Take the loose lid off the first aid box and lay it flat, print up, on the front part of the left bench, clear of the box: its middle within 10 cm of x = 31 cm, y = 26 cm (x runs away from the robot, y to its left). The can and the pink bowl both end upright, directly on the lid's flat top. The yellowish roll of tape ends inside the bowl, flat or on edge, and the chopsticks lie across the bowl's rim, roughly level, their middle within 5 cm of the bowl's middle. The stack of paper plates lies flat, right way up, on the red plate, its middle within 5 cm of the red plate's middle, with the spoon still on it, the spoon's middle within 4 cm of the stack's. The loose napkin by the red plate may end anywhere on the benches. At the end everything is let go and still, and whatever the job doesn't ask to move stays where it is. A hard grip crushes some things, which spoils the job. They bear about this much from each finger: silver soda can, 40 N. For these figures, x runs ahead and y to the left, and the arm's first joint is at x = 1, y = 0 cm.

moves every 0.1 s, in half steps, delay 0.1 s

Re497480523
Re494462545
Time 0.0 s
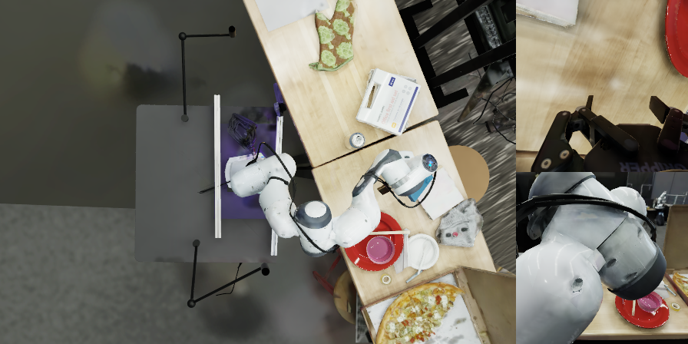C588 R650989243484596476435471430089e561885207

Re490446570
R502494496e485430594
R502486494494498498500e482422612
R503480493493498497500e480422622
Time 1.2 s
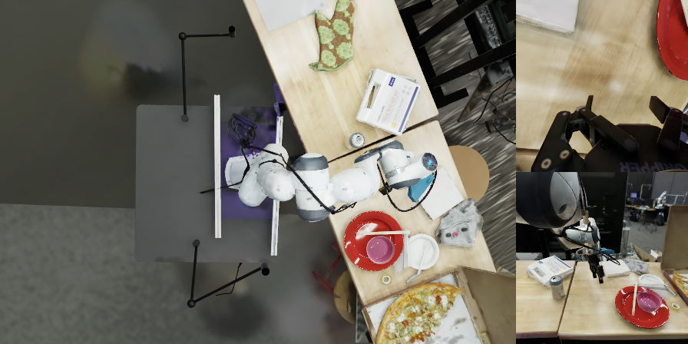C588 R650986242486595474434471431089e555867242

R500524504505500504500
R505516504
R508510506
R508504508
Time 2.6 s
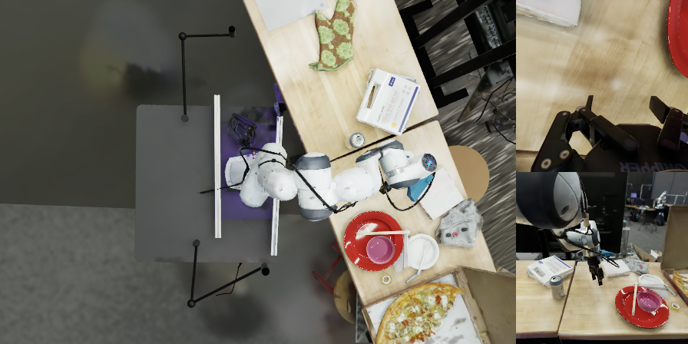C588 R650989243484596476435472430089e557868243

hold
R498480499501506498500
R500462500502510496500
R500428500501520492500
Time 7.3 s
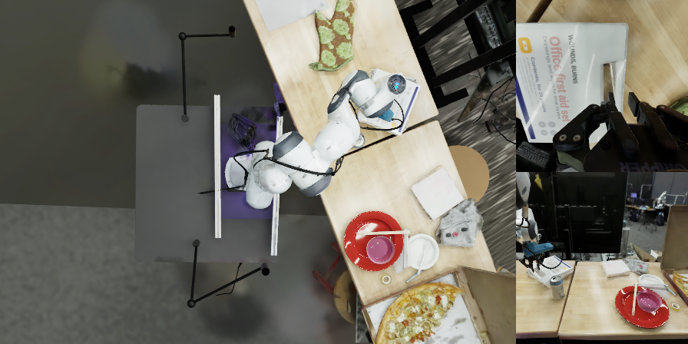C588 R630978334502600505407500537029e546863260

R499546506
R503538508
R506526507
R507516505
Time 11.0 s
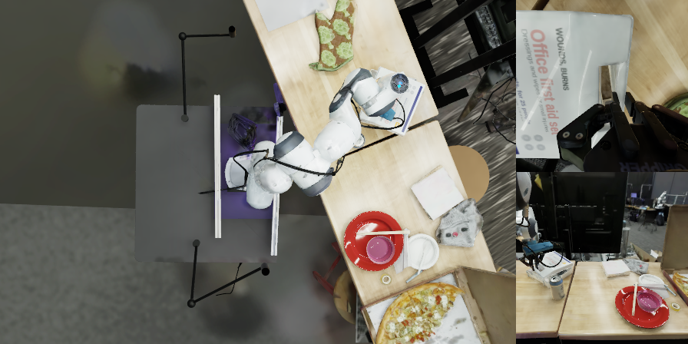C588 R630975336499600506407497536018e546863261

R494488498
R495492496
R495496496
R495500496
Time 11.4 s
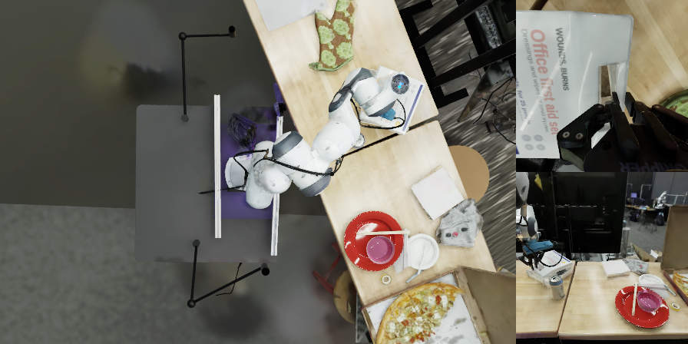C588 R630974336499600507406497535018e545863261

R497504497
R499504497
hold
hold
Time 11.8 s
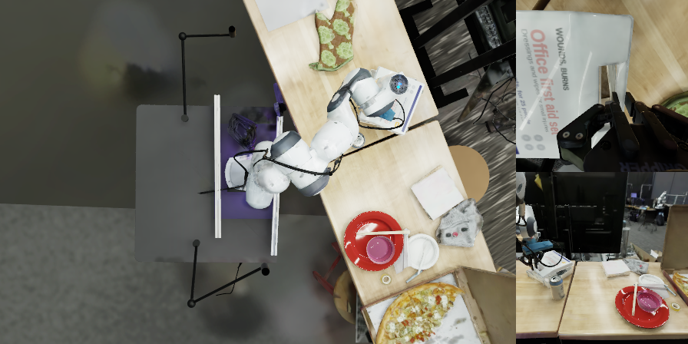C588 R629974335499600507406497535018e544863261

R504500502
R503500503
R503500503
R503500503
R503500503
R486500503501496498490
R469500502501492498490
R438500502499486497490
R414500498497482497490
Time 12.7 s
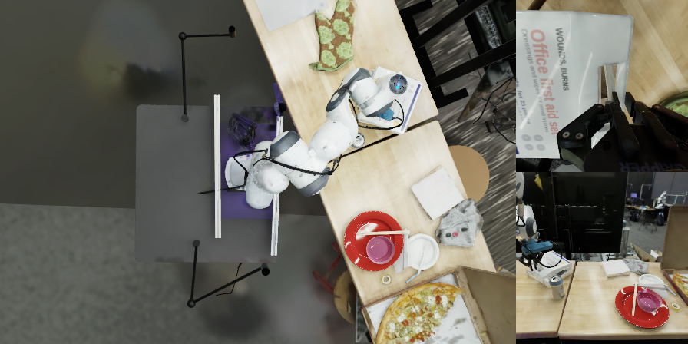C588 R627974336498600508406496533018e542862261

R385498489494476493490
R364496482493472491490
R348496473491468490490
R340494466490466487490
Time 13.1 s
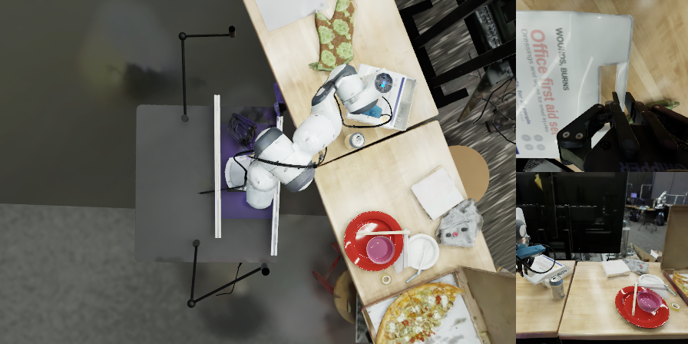C588 R610975337496600507402494521018e528860264

R340492452490464487490
R341490444490464487490
R346486433491464490490
R347486430493464491490
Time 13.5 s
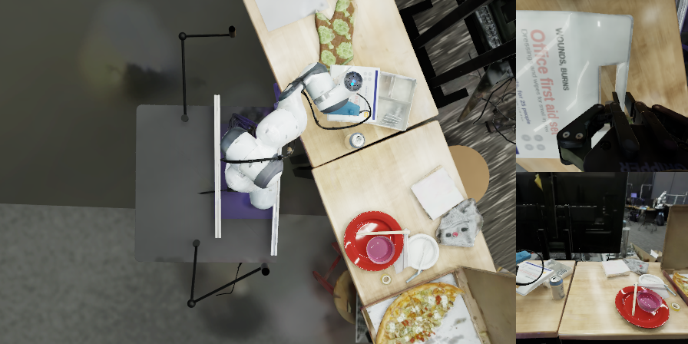C588 R586976334498600504400498502018e503861264

R365498435494468493490
R382510440494470493490
R416536453495480496490
R442556464499488497490
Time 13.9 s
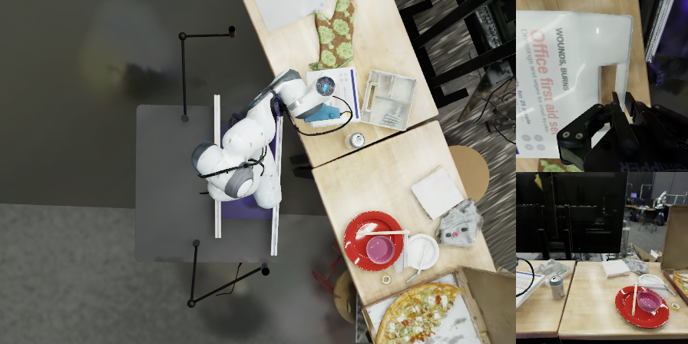C588 R567977327501600500401501486018e483866255

R468574478
R488586493
R496588500
R494586508
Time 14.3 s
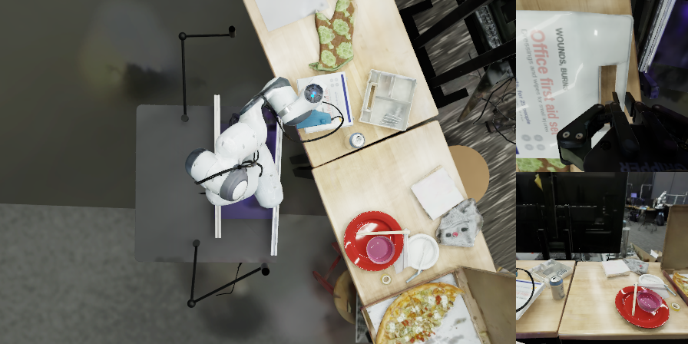C588 R562987322503600500402503483018e479868252

R495568511
R496552514
R495532515
R495518517
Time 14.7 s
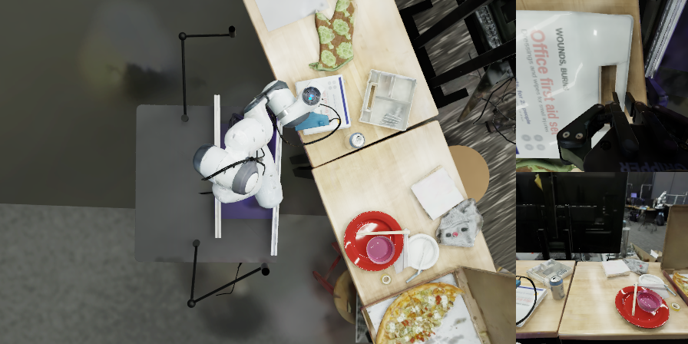C588 R562996321503600500402503482018e486865256

R495510515
R495504515
R497504516
R497504516
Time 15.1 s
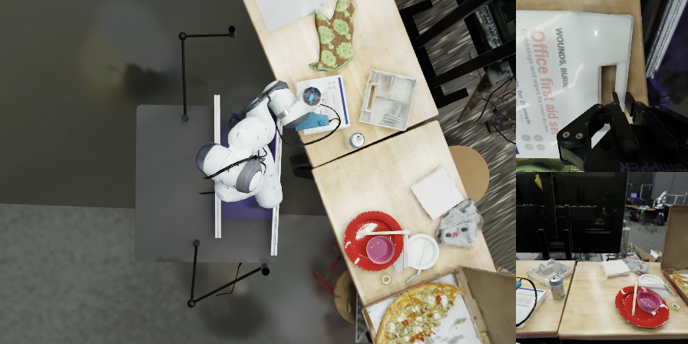C588 R561997321502600500402502482018e489864257

R496502514e508498512
R497502512e506498511
R499500508
R500498504
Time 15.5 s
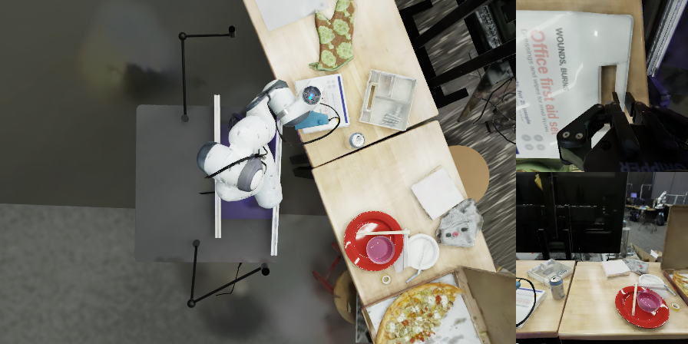C588 R561998323502600500402502482018e489864258

hold
hold
hold
hold
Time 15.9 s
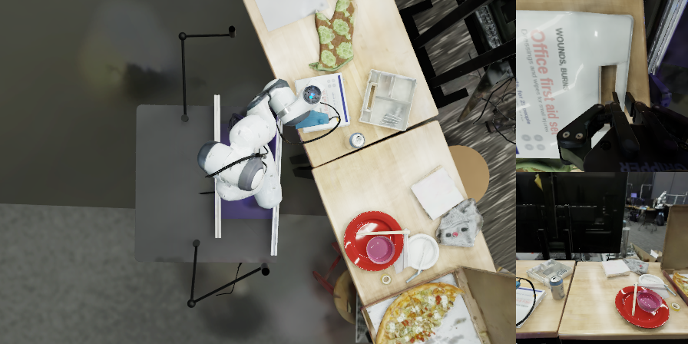C588 R561998324501600501402502482018e490864259

R499498497497500501514
R499498497497500501513
R499498497497500501513
R497498497497500501505
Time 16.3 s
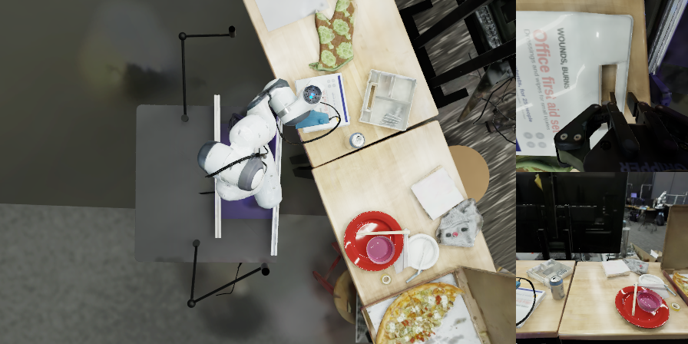C588 R561997324502600501402502482028e490864259

R496500494
R496500494
R498500495
R500498496
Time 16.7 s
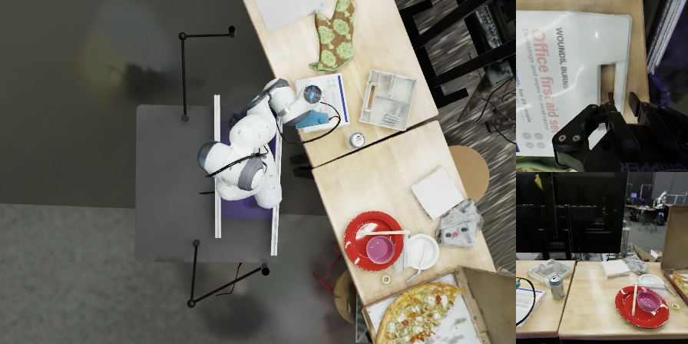C588 R561997324501600500402501482031e490864259

R502498496
R503498497
R503498499
hold
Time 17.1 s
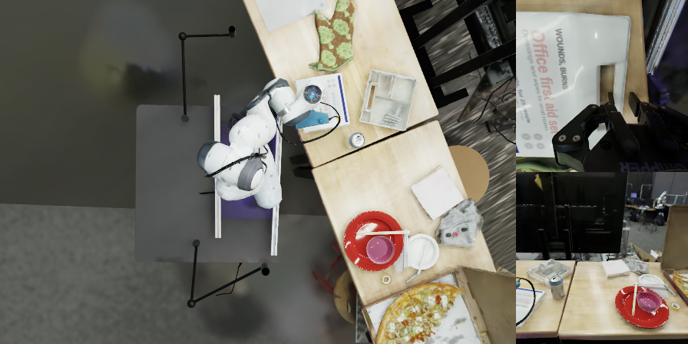C588 R561997323501600500402501482031e489864259

hold
hold
R500484500
R500466500
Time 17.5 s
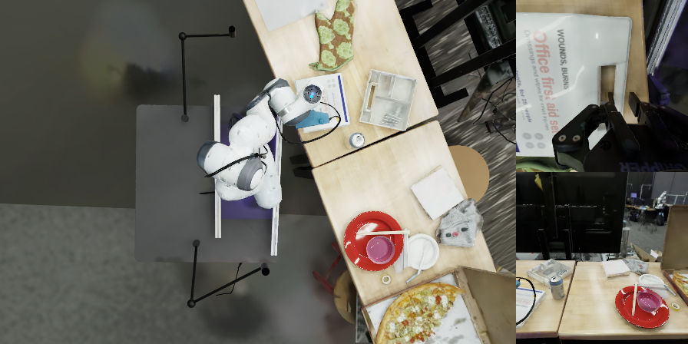C588 R561997323501600500402501481031e489864258

R500434500
R502408501
R509376495
R515354491
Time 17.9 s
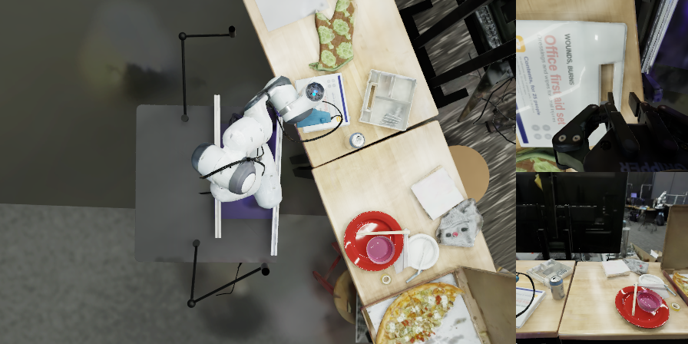C588 R561989323500600498402499482031e483866256

R543356471505500498540
R568366453505498498540
R597406433504498500540
R620442419503498503540
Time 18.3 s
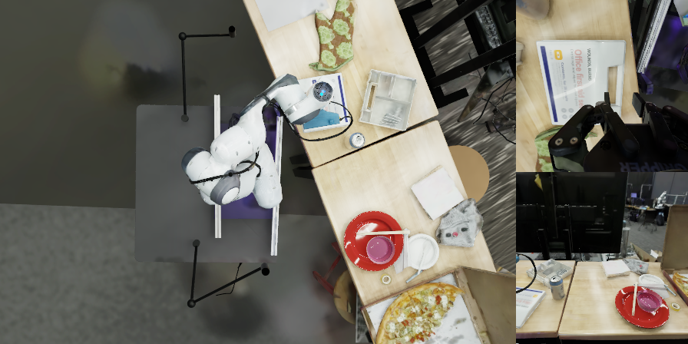C588 R568968318502600498401502483047e474871251

R633476414504498506538
R638496414503496508530
R642508420505496509521
R648512425506496507512
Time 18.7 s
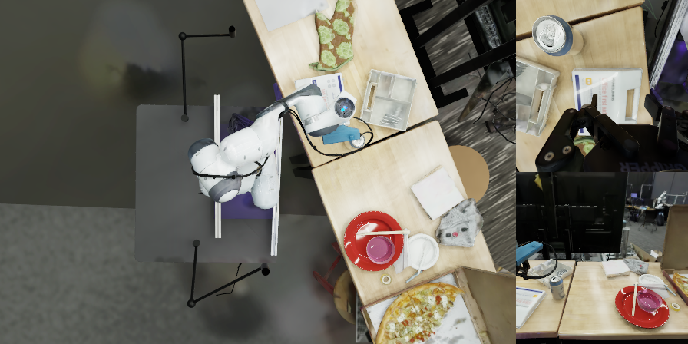C588 R587961303503600497401503484081e478869256

R647514433507496505500
R644516438507494505500
R625526454507494505500
R609534464507494505500
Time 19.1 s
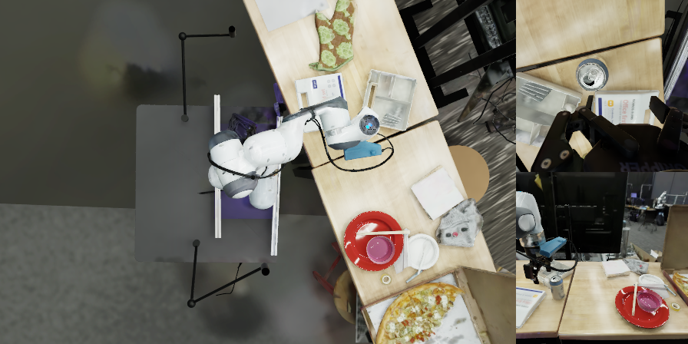C588 R605961290502600497401501484089e492863260

R576544485507496503500
R551548498506496502500
R532540507506496501500
R521528511504494500500
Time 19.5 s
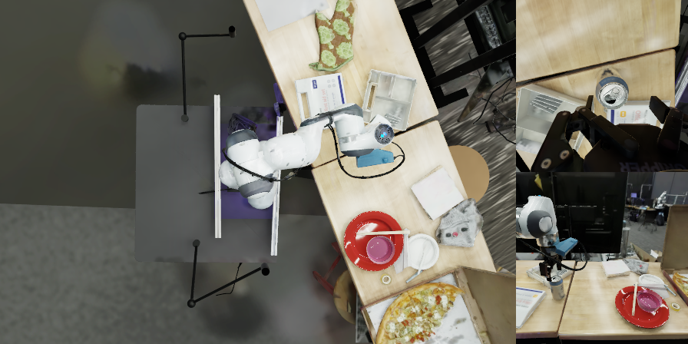C588 R615964285500600498401500484089e504860260

R517520512505496498500
R517516512505496498500
R517516512505496498500
R515516511505496498500
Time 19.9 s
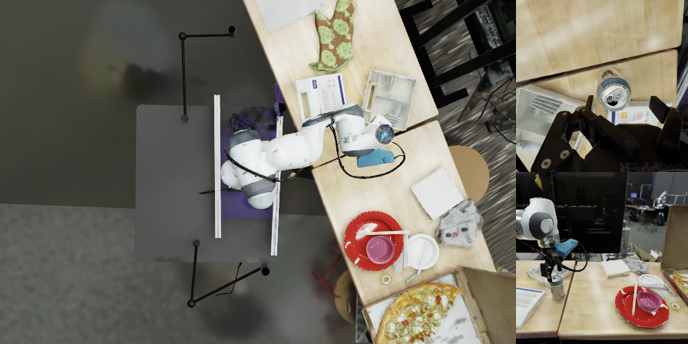C588 R616966285500600498401500484089e506859260

R511516509
R507512509
R503508508
R499502506
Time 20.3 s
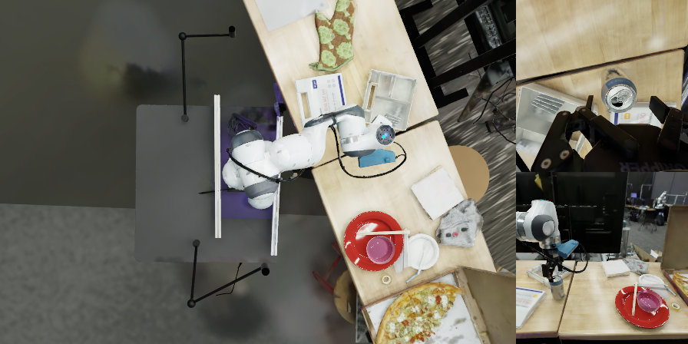C588 R617967286501600499402500482089e508859259

R498498504
R499496502
R499496502
R497496501
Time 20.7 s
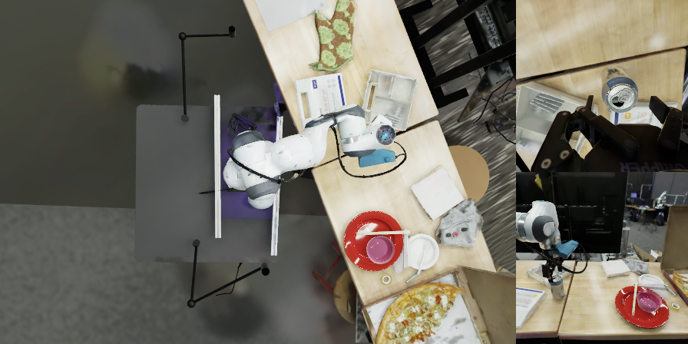C588 R618968286500600500402500482089e509859259

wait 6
R496510498
R494520499
R491538500
R491554500
R495560502
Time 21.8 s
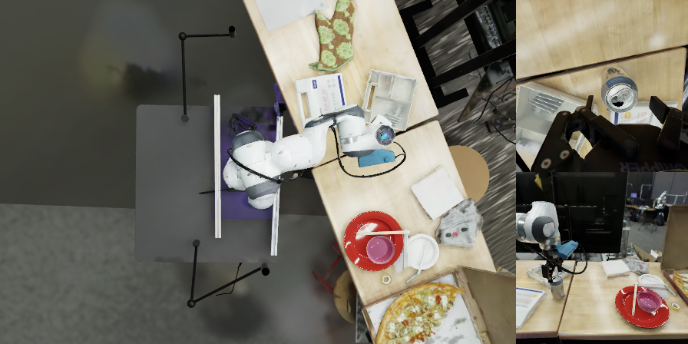C588 R617969286500600500402501482089e509859259

R497562503
R498552504
R500542504
R501530503
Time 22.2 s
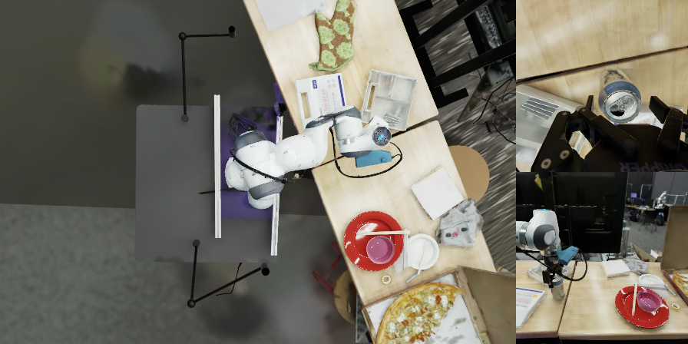C588 R616975286500600501402500482089e511859259

R503520503
R501516503
R501514503
R501514503
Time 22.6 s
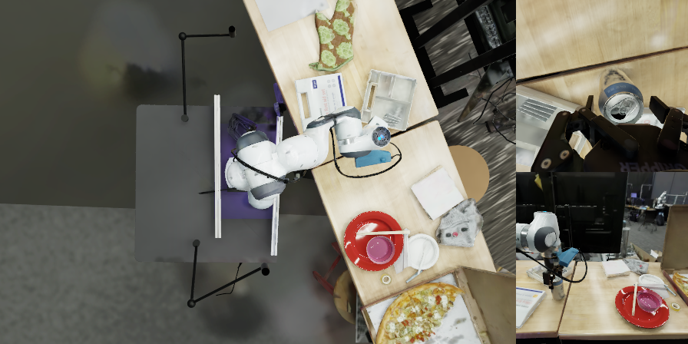C588 R616977286500600501402500482089e513858259

R501514503
R502512501
R501508498
R502504496
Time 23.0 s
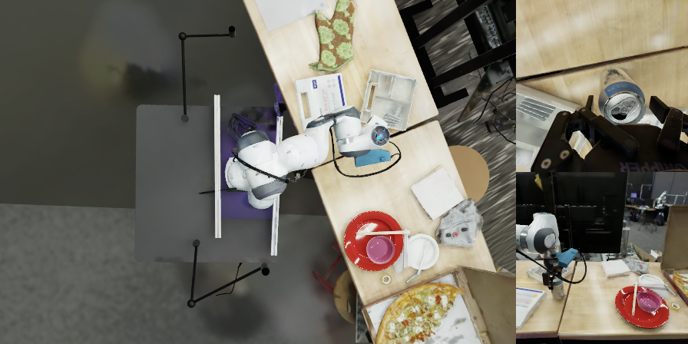C588 R616978287500600501402501481089e513858259

R502502494
R502500496
hold
hold
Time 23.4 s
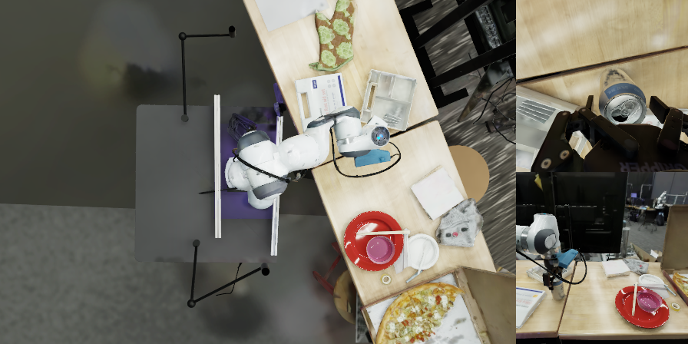C588 R616979287500600501402500482089e514858259

hold
R501498498497500501468
R501498498497500501468
R501498498499498502471
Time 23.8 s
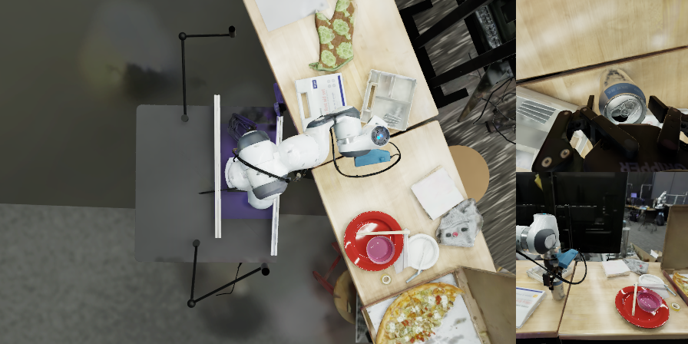C588 R616979287500600500402500482081e514858259

R501498498499498502480
R500498500499500502489
R500498500499500502489
R500498500499500502489
hold
R500482500
R500466500
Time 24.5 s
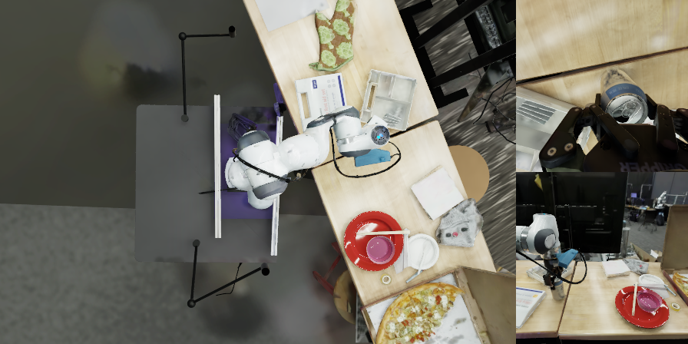C588 R616979286500600500402500482067e514858259

R501444503
R500424500
R498424499
R495430496
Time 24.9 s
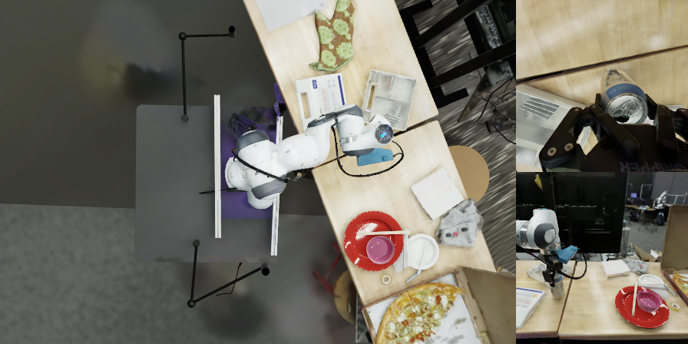C588 R617973287499600499402499482067e513859259

R493452497
R493470497
R493482497
R492488499
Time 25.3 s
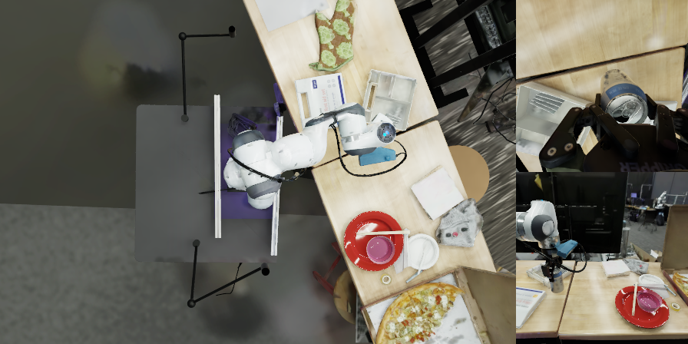C588 R617968287500600499402500482067e509859260

R492488499
R492488499
R494488499
R495490502
R496494505
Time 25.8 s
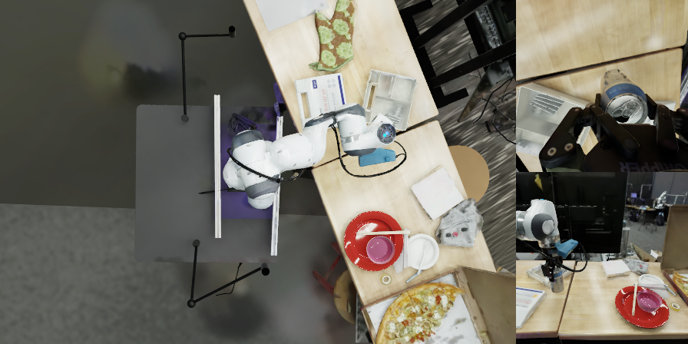C588 R617967286500600498401499483067e508859259

R496498505
R496502505
R497504503
R497504501
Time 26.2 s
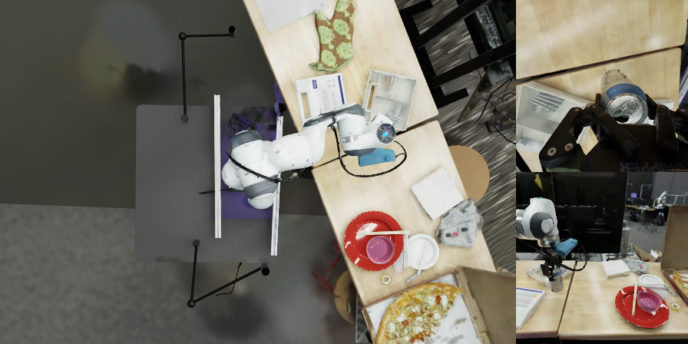C588 R617966286500600499402500482067e507859259

R497504501
R498504499
hold
hold
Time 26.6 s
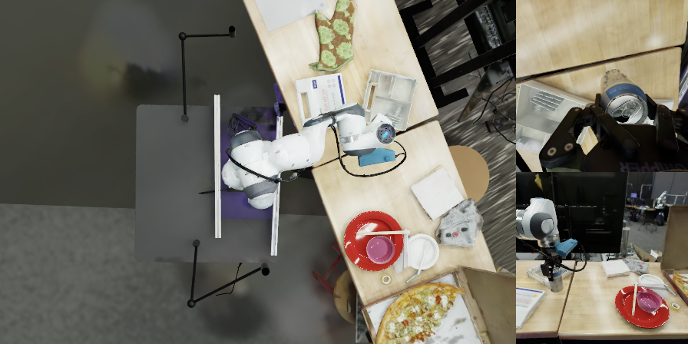C588 R616966287500600500402499482067e507859259

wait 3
R496498514501502498490
R491496526501506498490
R480496550501510498490
R472496569499512497490
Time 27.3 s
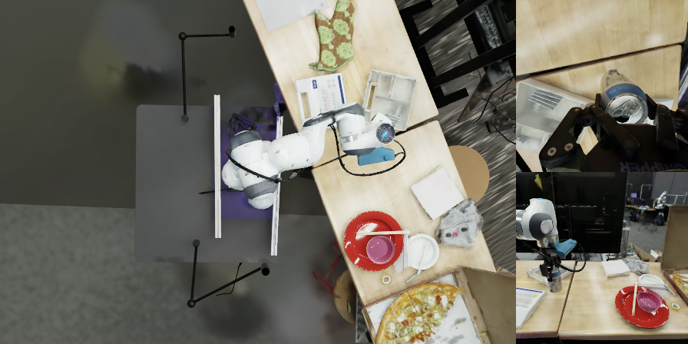C588 R615966288499600501402499483067e507859259

R459496594498514499490
R452496610496514498490
R445496622496516498490
R444494630496518498490
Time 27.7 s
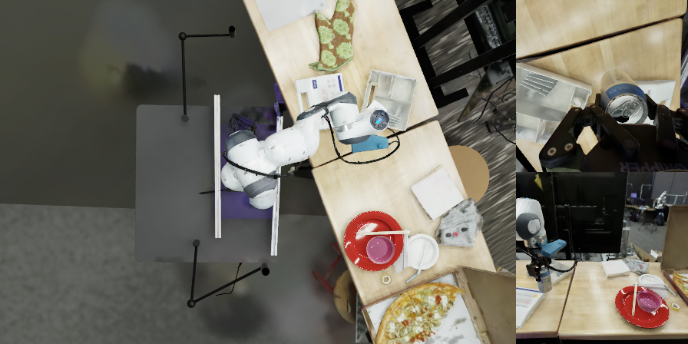C588 R609966302499600501401499487067e505860260

R446492636498520499490
R449490639498522499490
R451492638500522500490
R450494640500522500490
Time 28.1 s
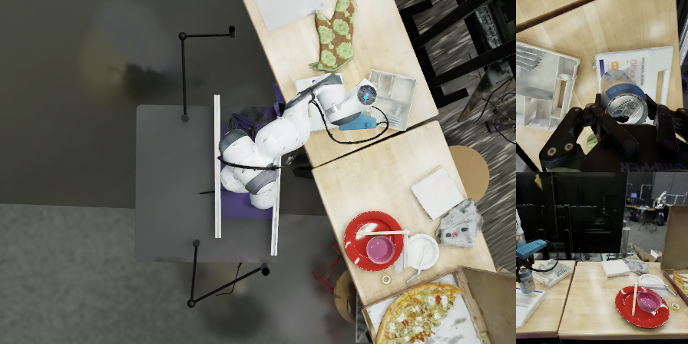C588 R600966321501600500400501494067e503860262

R456502631501520503490
R462508623501520503490
R477526593501516503490
R492540569501512503490
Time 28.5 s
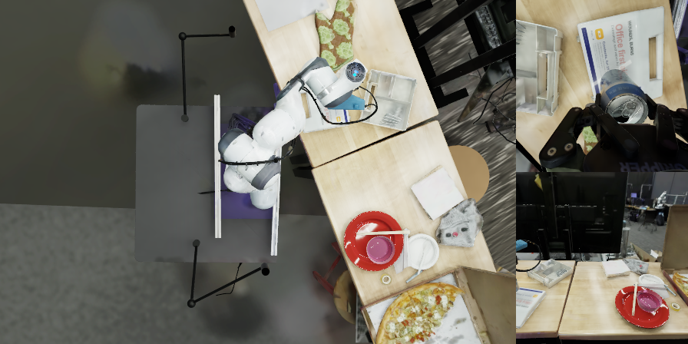C588 R591966338501600500400501502067e505860264

R509540541502508501490
R517536527500506500490
R521522518
R520512515
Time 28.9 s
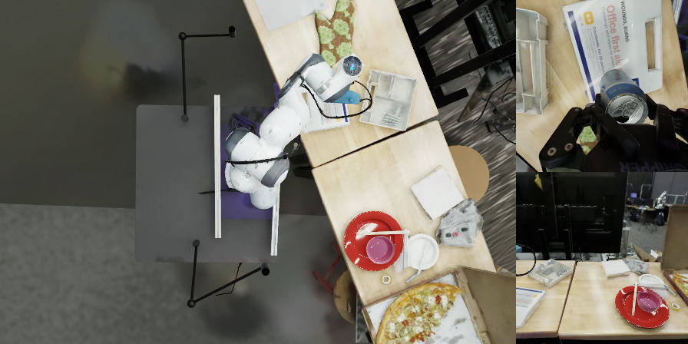C588 R589971343499600500400499505067e510860265

R518504514
R517500516
R517500516
R514500513
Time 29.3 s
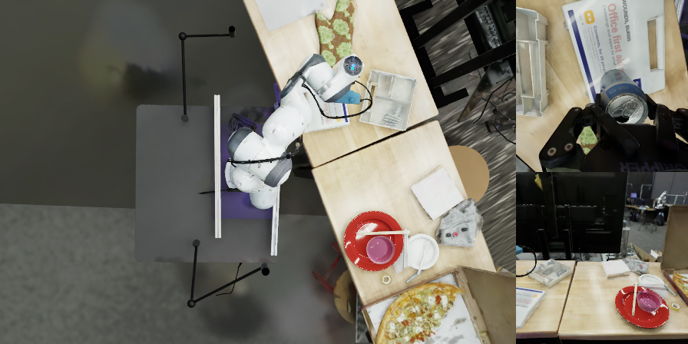C588 R590972344500600500400500506067e512859265

R509502508
R505502504
hold
hold
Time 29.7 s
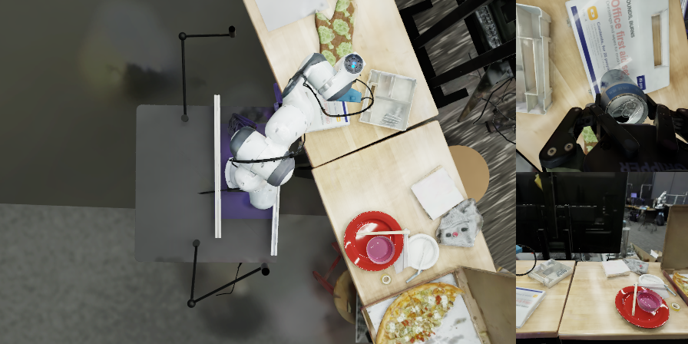C588 R591972345500600500400500507067e514859266

hold
hold
hold
R499498497500500500522
R499496497500500500522
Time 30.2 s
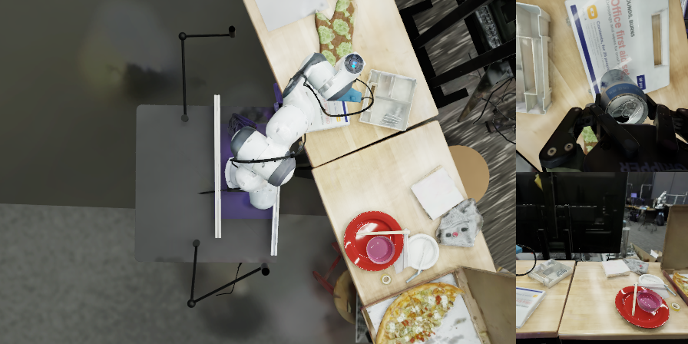C588 R591972346500600500400500507067e515859266

R499496497500500500521
R499498497500500500512
R498498495
R498500495
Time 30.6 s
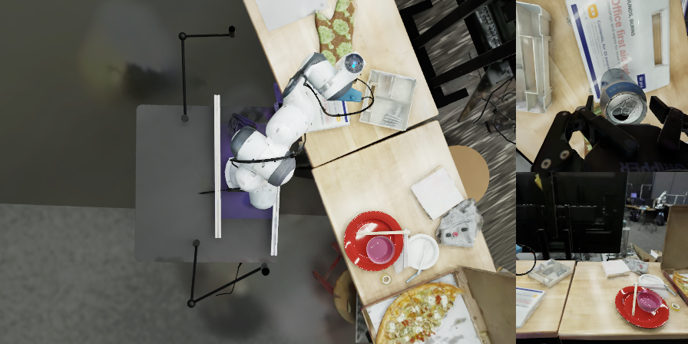C588 R591972346500600500400500507089e515859266

R498500495
R498500495
R498500495
R498500495
R498500495
R495502496
R495502496
R494502498
R496500500
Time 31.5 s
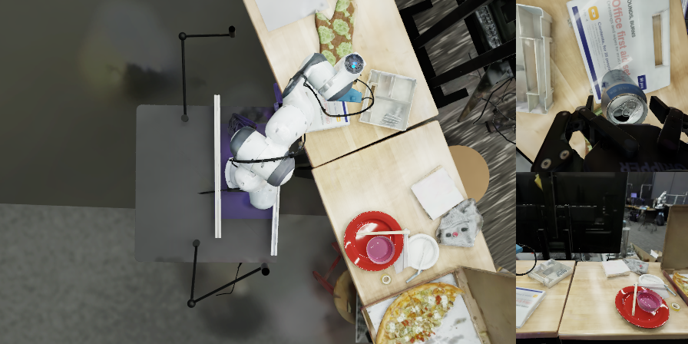C588 R591972345501600500400501507089e514859266

R496500500
hold
hold
R499480502
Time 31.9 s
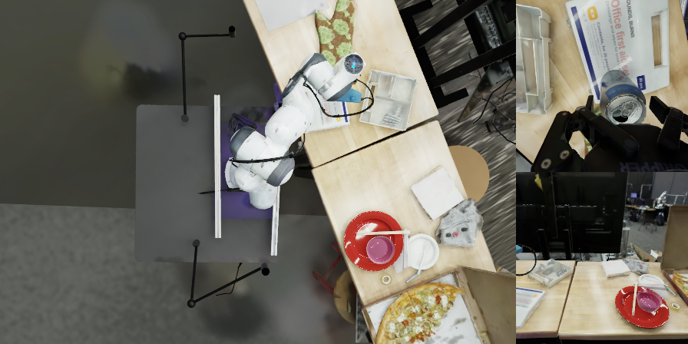C588 R591972345500600500400500507089e514859266

R500462500
R503426497
R506394496
R521398452501498498476
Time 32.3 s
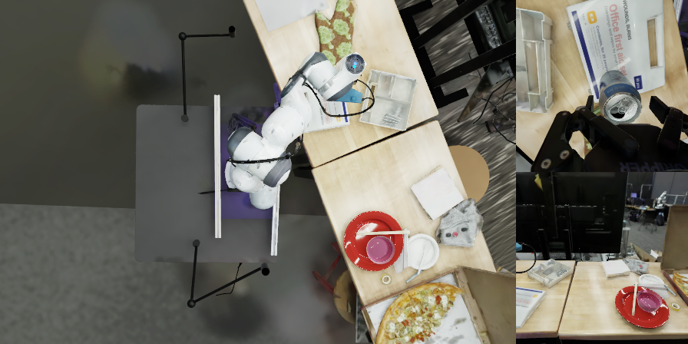C588 R591967344500600500400500507089e510860265

R533414408501496498476
R546456363501496498479
R553490338500498500488
R552516324
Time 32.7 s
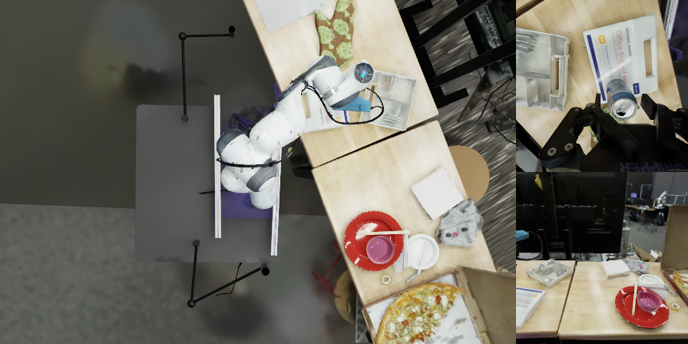C588 R596954332500600501400500505066e501861263

R549528321498498499500
R552530320
R556528320
R562528317495498496500
